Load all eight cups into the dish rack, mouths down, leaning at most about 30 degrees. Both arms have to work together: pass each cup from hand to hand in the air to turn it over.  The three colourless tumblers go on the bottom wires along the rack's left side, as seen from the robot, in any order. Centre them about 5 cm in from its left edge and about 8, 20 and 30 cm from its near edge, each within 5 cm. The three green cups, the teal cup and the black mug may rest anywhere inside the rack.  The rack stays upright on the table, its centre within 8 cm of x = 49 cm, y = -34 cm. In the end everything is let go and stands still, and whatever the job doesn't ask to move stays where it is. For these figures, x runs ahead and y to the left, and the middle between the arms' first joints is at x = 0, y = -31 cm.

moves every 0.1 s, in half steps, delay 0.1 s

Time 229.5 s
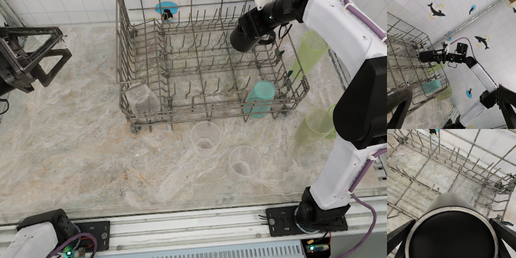C564 R540629394469575558581489557080 L447580326579501562533415459096

R485548514488502499490
R479570524479502498490
R481578528476502497490
R485572514474504498490
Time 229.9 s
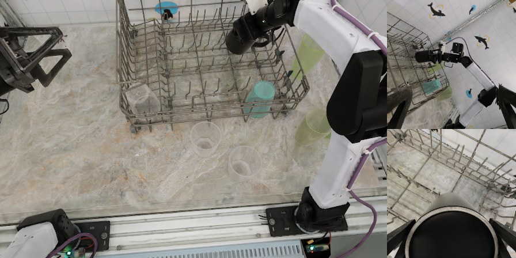C564 R537636397469579553580492559080 L447580326579501562533415459096

R492552506484504499490
R491556505486504498490
R493556504488504499517
R493556504488504499517
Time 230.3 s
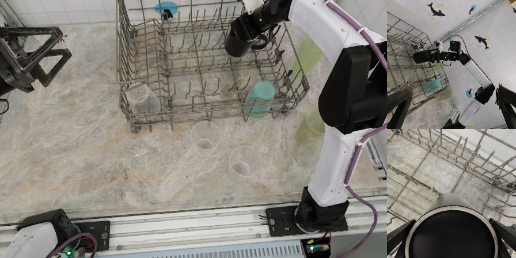C564 R537636398470580551580493559081 L447580326579501562533415459096

R494556501488504499514
R502548490486504498500
R504538487486504498500
R505538484486506498500
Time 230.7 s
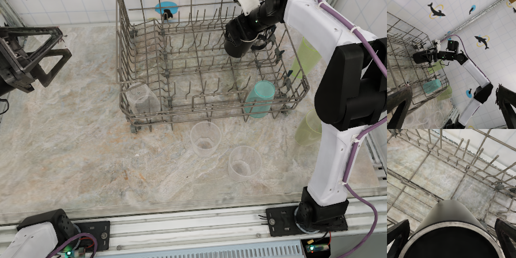C564 R535639400469579552580492559095 L447580326579501562533415459096

R510524477484504499500
R513508469483504498500
R518478461485502497500
R523450457487502497500
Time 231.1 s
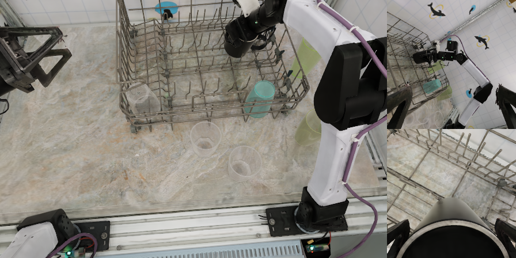C564 R536640399470582549581495559095 L447580326579501562533415459096

R523422436490500498500
R522408412492498497500
R518394378492496497500
R517384358494496496500
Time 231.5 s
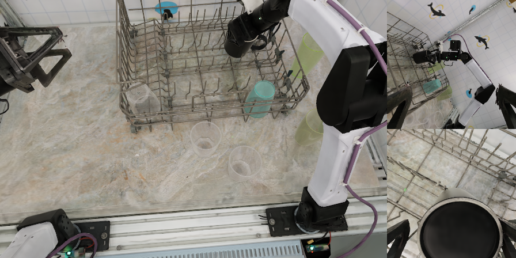C564 R537631392470583547581496559095 L447580326579501562533415459096

R513420381492496497500
R508452388487494497500
R509482394484496495500
R509488383481496494500
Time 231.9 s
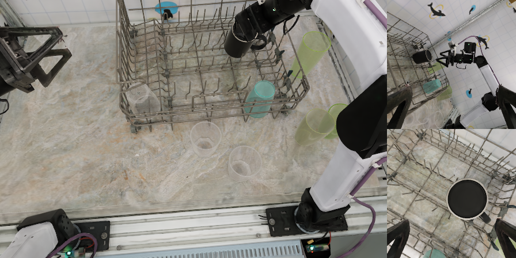C564 R538619379469583547580495560095 L447580326579501562533415459096

R508480397487496496500
R510468396491496496500
R512472393491496496500
R512480379488496495500
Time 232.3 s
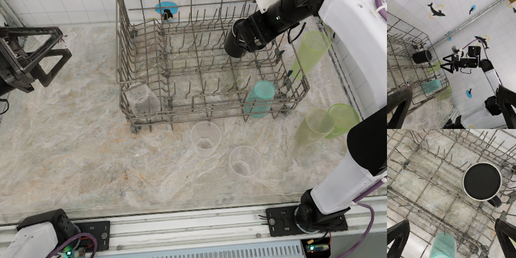C564 R537615368468584544578497563095 L447580326579501562533415459096

R513484399488498495500
R517488397488498495500
R517496392487498493500
R518502378486498491500
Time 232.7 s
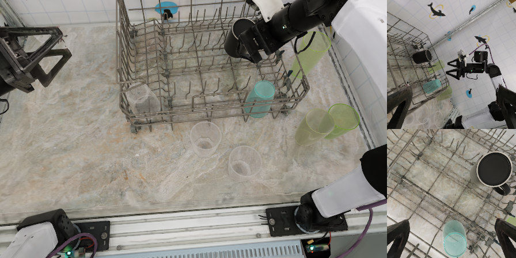C564 R536612356467585541576498565095 L447580326579501562533415459096

R517498397489498492500
R520504400491500491500
R524516398490500489500
R523528383487498489500
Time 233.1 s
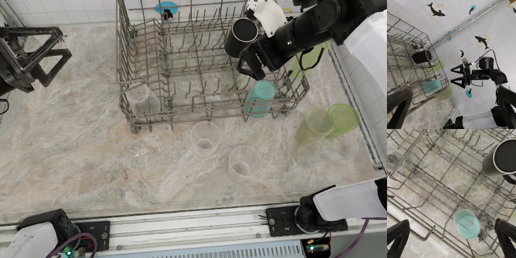C564 R535611345466586538574499568095 L447580326579501562533415459096

R525518404490500489500
R528524409490500489500
R528536409489500488500
R529550395486498487500
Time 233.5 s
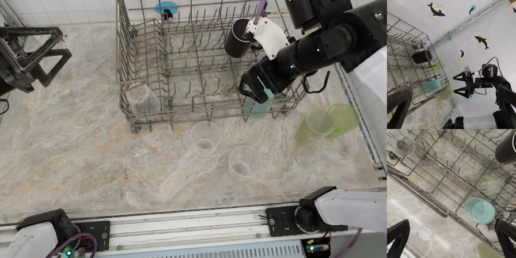C564 R535614331467588534571500570095 L447580326579501562533415459096

R527534417490500489500
R531536421492502488500
R531546421492500488500
R532560409490498485500
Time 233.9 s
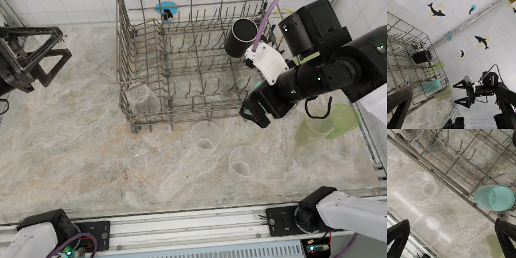C564 R535619320468590530569501573095 L447580326579501562533415459096

R533562411491498487500
R535562415494500488500
R536560425494502488500
R533554438496502488500
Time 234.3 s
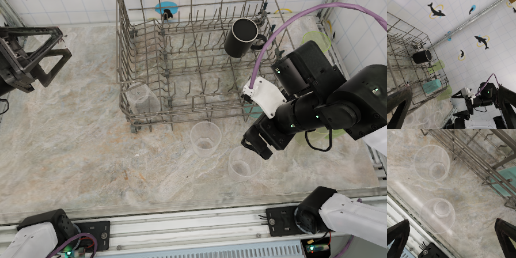C564 R536628306470592524565501576095 L447580326579501562533415459096

R532548452496502488500
R531546459497502490500
R530538467498504492500
R526528476501504493500
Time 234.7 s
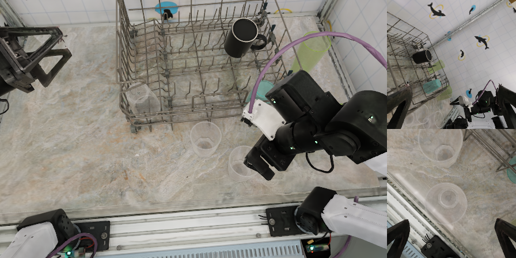C564 R538634299472594521564502577095 L447580326579501562533415459096

R524524481501504493500
R523524484501502493500
R525524483501502493500
R525522483504502494500
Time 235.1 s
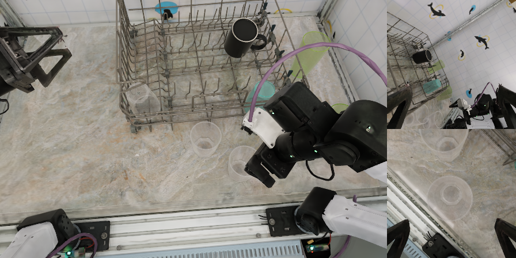C564 R539636297473594520563502577095 L447580326579501562533415459096

R523522484504502494500
R524524485504502494500
R524520490501502493500
R521516494502504495500
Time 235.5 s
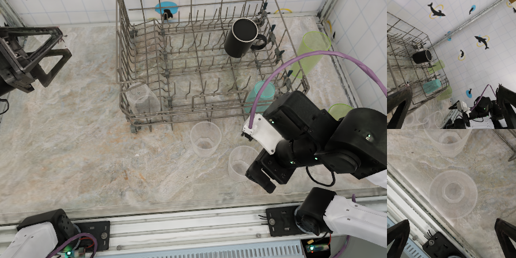C564 R539639295473594520563502578095 L447580326579501562533415459096

R521512496504504494500
R521512496504502494500
R522512495504502494500
R522512495502502495500
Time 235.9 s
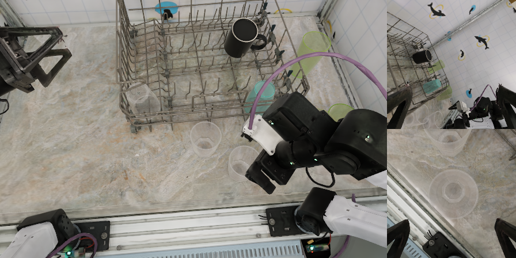C564 R539639295473594520563502578095 L447580326579501562533415459096

R518508495
R514506497
R512506496
R509506495
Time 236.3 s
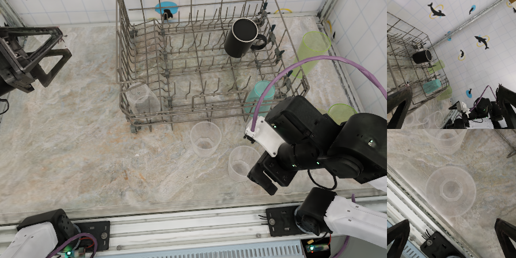C564 R541640295474594522564500577095 L447580326579501562533415459096

R506502495
R506502495
R505502497
hold
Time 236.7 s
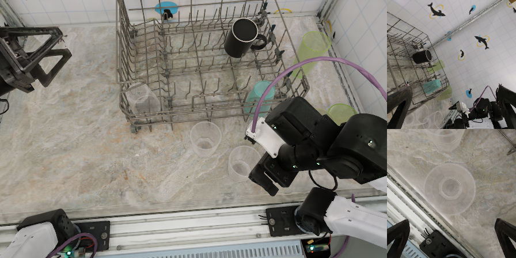C564 R541640295475594521564500577095 L447580326579501562533415459096

hold
hold
hold
hold
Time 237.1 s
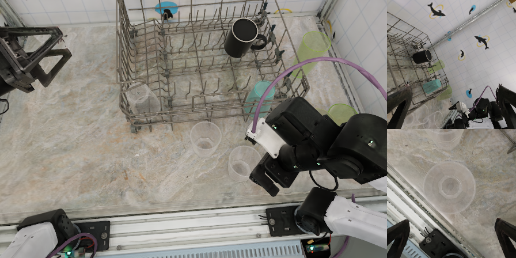C564 R542640294475595521564500577095 L447580326579501562533415459096

hold
R494528501 L503500501
R487556502 L504498500499498498500
R480574508 L509498500498496496500
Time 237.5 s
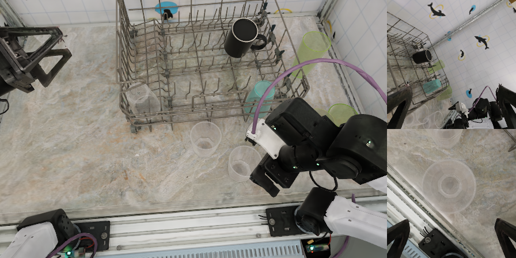C564 R543645293478596519563500577095 L447580326579501562533415459096

R466568522505500506500 L511498499495496494500
R450550535510500511500 L517496498494494492500
R441540544510502511500 L516492496495492491500
R440528544510502511500 L518492495495490491500
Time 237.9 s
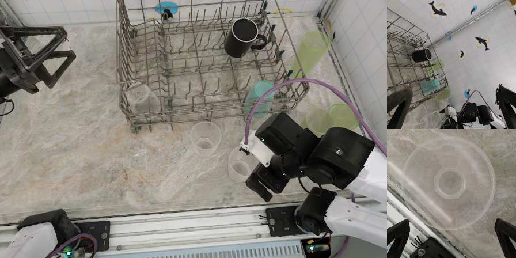C564 R542655294479596518563500578095 L448581327578501562531413463096

R443522543510502511500 L517492498495490489500
R453518535508502512500 L517490498495488489500
R463518528507502510500 L515490499494488488500
R472512519506502508466 L515490499494486488500
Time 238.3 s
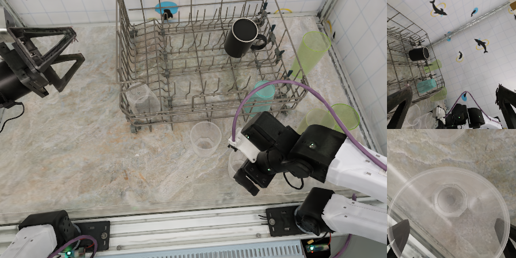C564 R536660299478596519563499578095 L453581326577500564528410467096

R478506514505502506466 L513490500493486486500
R485476510505502506482 L513490500494486485500
R489452505505502506482 L512490501494486483500
R492424502505502506482 L513488500494486483500
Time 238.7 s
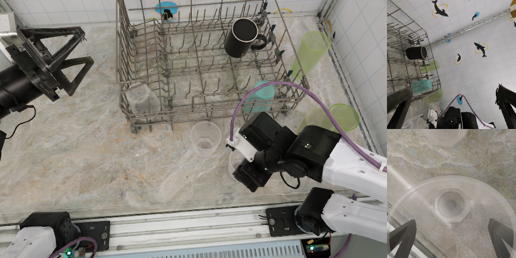C564 R536661299478596518563499578081 L456582326574500567523406474096

R492398502505502506490 L513486500494486483500
R485388506505504513490 L511484499496486484500
R482394505500506518490 L509486500496484484500
R487428500498504514490 L503484501498486487500
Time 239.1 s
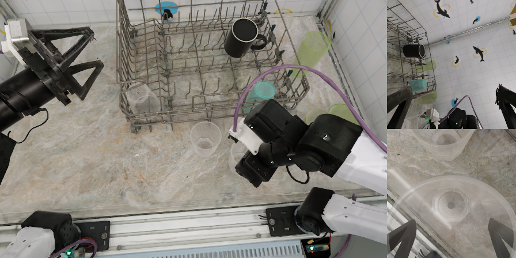C564 R535648300475594521563499578081 L460582325572499569519404479096

R477428503498506523490 L502484499500488487500
R464422505496506531490 L502484499499488485500
R462422508499506532490 L504484495500490487500
R449412515499504541490 L506480495500490487500
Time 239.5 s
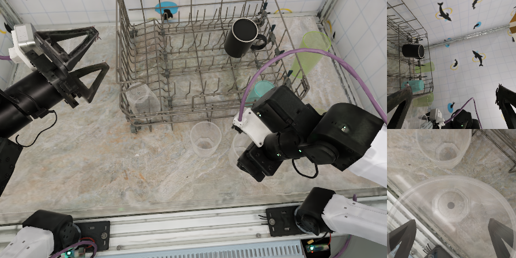C564 R534639301469593522565504576081 L462583325569498572515403483096

R445410515498504544490 L504480495500488487500
R446414517497504542490 L503482496500490487500
R439406520500504547490 L503482496500490487500
R432404526499502550490 L503482496501488484500
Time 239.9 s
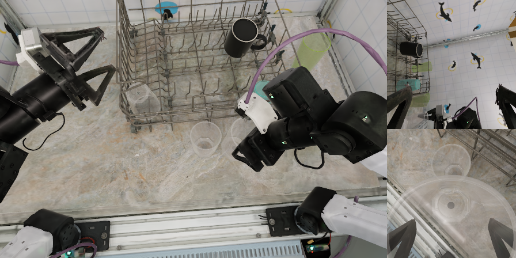C564 R529630303457588522566514573081 L464583325567498574511401487096

R433410528501502549490 L504482495502490486500
R424400537501502554490 L503480496501490484500
R420394541502502557490 L501478497501488484500
R425396543503500555490 L500478496501490484500
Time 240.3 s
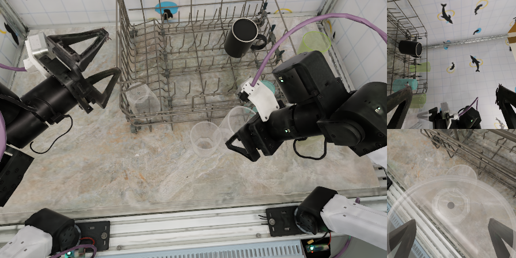C564 R525622306445581521566527570081 L466583325565497576507401491096

R423388546505500558490 L502480495501490484500
R422382549506498560490 L500478496501488484500
R427386546507498557490 L502478495502490483500
R427380551508496559490 L502478495502490483500
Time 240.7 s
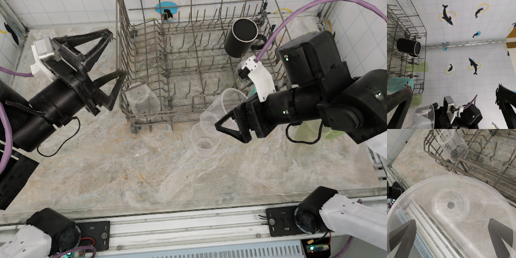C564 R517613312430568522562542566081 L469583324563497578502400494096

R429376554509496561490 L500478496501490484500
R434380552509496556490 L500476496502490483500
R437376553510494558490 L500474496502490483500
R438370554509494561490 L503476496500490482500
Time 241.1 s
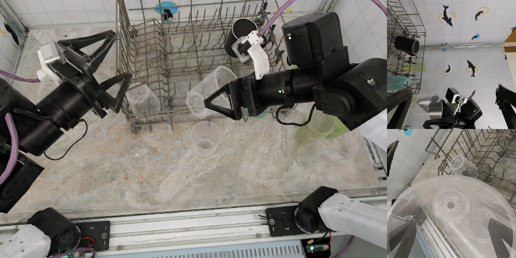C564 R511605319420555523555555563081 L470583323561496579498400496096

R444376549510492555490 L501478497501490484500
R445372551511492557490 L503478501501490484500
R448366552513490561490 L504480503500490482500
R456376541516490553490 L504482503499492485500
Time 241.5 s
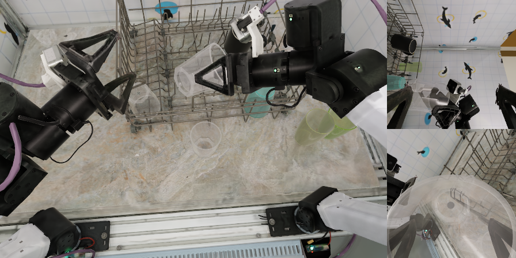C564 R506598326412542524547565560081 L472583323559494581493400498096

R458378537517490550490 L506480504499492485500
R462382531516488548490 L507480505500492487500
R466388531514488545490 L506474504502492486500
R469394527515488542490 L506468504503492485500
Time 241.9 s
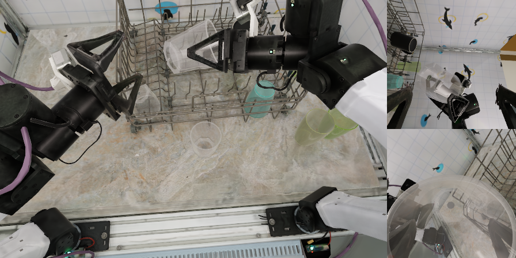C564 R501590334406525524534574558081 L475584323557495582490400501096

R472398519517488538490 L505464504505494484500
R472402512518488536490 L505462504506494486500
R478408509518490531490 L502460504506494486500
R480418506518490527490 L502458499506496486500
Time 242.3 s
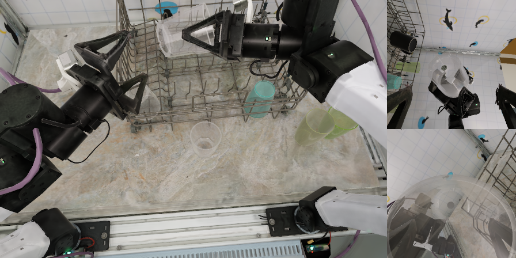C564 R499585337404515523525578557081 L476585324555496584488401502096

R481424503519490524490 L503454501506496486500
R478426500519490524490 L506450504506496486500
R477428498517490525490 L509448504508496485500
R477430498516490523490 L506446504509498486500
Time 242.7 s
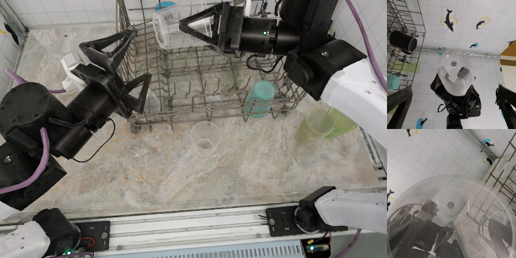C564 R498582338403510522521579557081 L478585325554496584487401503096

R482436496517490520490 L500448500509498486500
R485442492517490516490 L496448497509498486500
R486444489519490515490 L495450496510498488500
R486448489518490513490 L496452497508498489500
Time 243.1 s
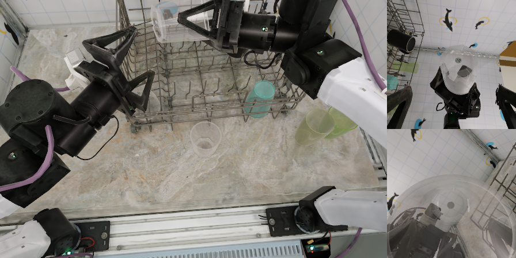C564 R497581340403506522518580557081 L479584326554495584486401503096

R486448489518490513490 L496454497508498489500
R486450491517492511490 L496460497508498489500
R488452490517492511490 L498480496504500494500
R493458490516494510490 L499494498
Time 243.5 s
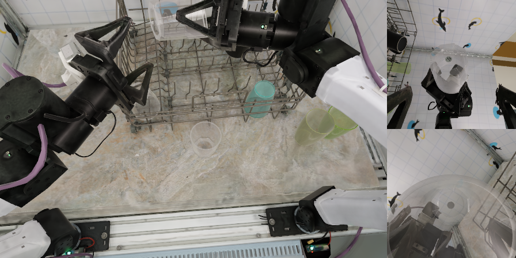C564 R495578339402503520515579559081 L478578326553490584481402500096

R496472493513496507490
R499486498506500504490
R498496501
hold
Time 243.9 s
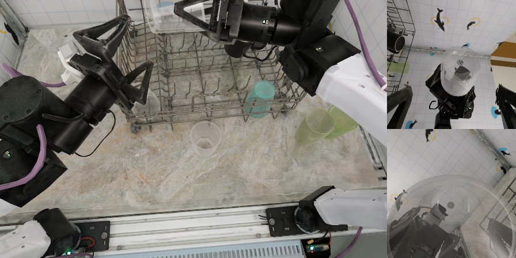C564 R495574338402499518511576564081 L478578326552489584481402500096

R500502504
R502502504
R502502504
hold
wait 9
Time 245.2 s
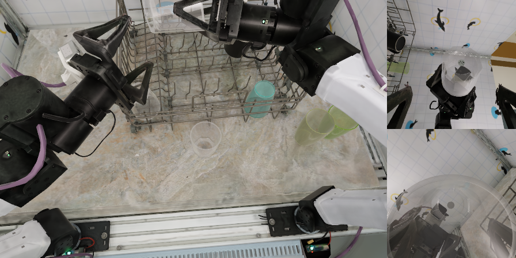C564 R495574338402499518511576564081 L478578326553490584481402500096

hold
hold
hold
hold
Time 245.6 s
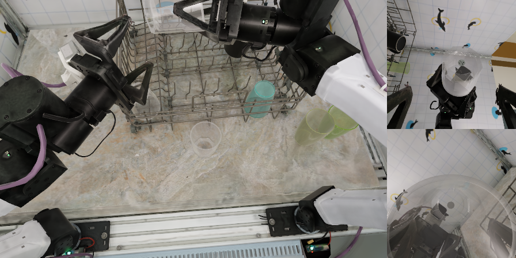C564 R495574338402499518511576564081 L478578326553490584481402500096

hold
hold
L516490523
L533478546502504499500
L540478556
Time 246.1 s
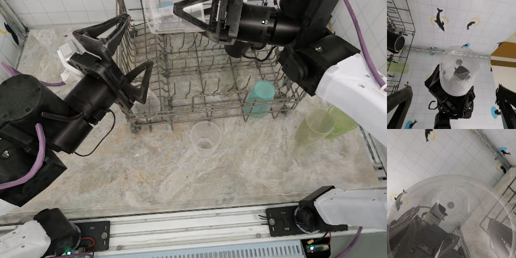C564 R495574338402500518511577563081 L479575327552489584480402499096

L544482559502506499500
L549490556502508499500
L541476544504508495500
L532478535506506495500
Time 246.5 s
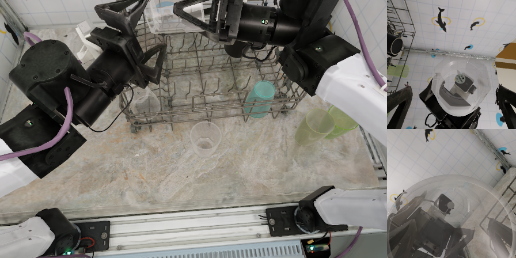C564 R495574338402500518511577563081 L486575337553492584483401502096

L524486524504506495500
L519488519504506495500
L514492513504504495460
L512494510505504497460
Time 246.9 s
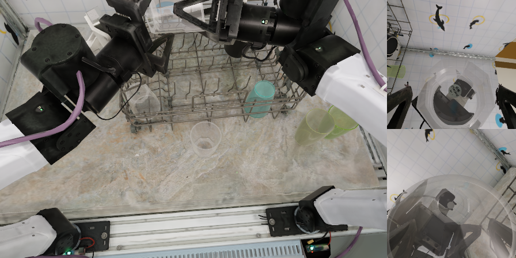C564 R495574338402500518511577563081 L488574340554492584482402502078

L510496506505504497469
L510496506505504497480
L510496506505504497480
L510496506505504497480
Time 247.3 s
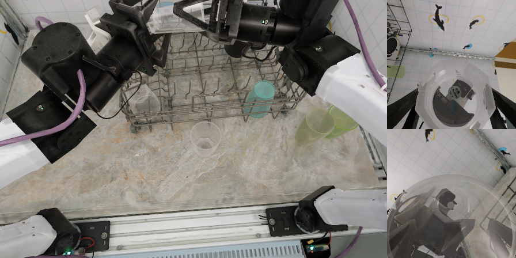C564 R495574338402500518511576564081 L488574340554492584482402502068

R499500498500498500517 L509496504
R498500496500498500517 L508494503
R497500495498498501513 L504494500
R497504495 L501492497
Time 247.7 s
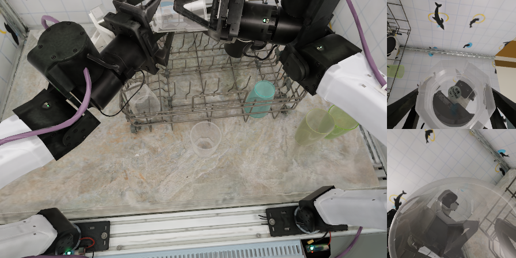C564 R495574339402499519512576564095 L489575341555491583482402501068

R498504496 L497490495
R498506496 L498492496
R515506494 L491498491
R529506492 L483502489
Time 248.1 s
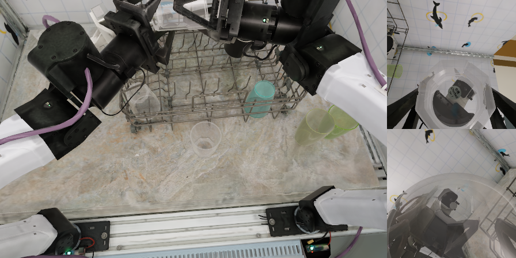C564 R495574339402499519512576563095 L490574341555489583481402500068

R556506487 L469504487
R580508481 L453508488
R579516475501500497500 L452516498496496506490
R564526467499500494500 L460524505496494513490
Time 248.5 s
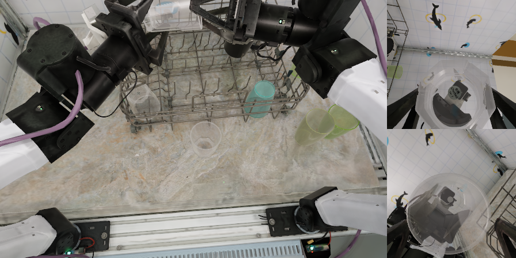C564 R505573338402498522513576564095 L484573341554488583481402498068

R541544461499502489500 L472538516490494525490
R530560462496506484500 L477554525487490536490
R520576465494512480500 L481560537484488547490
R516584469493516477500 L486556543484486551490
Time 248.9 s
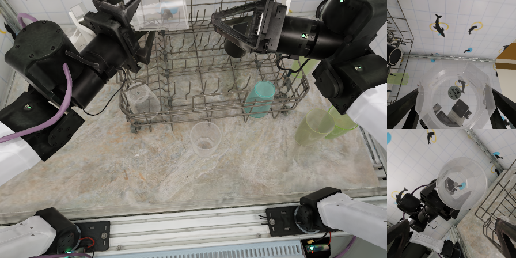C564 R510575331403501523516573566095 L480577344551495586491400500068

R509592473493522472500 L489556553484484556490
R504598473492524468500 L486566557481482559490
R503604476493526465500 L482572561480478562490
R505610479494530462500 L477572564480476562490
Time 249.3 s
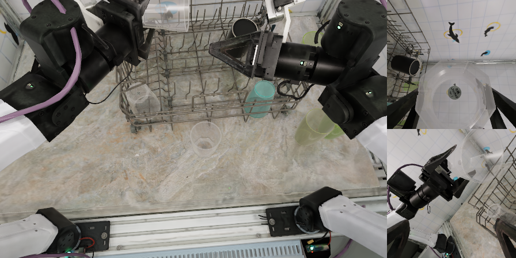C564 R510584324405510529528571565095 L481582352547511587513401505068

R509614482494530458500 L473570566481474564490
R511614483495532455500 L470570565481474564490
R515614486497532454500 L469568566480474566490
R518618486498532452500 L468570564480474566490
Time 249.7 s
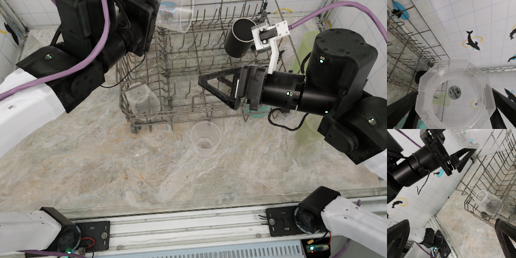C564 R508595317411525538544566561095 L482589362535527590537408513068

R522618491499534451500 L465568563480474566490
R526618493501534450500 L463572559480476566490
R531616495503534449500 L461572556478476567490
R534614496505534448500 L460570554479476569490
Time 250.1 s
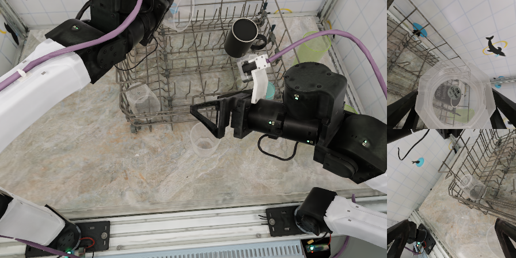C564 R507608312421541546561555557095 L481596373519539590557421522068

R537612497506534450500 L457570551479476569490
R538610499506534450500 L455570548478476570490
R540612500506534450500 L450572543478476570490
R539612502506534450500 L449572540478476572490
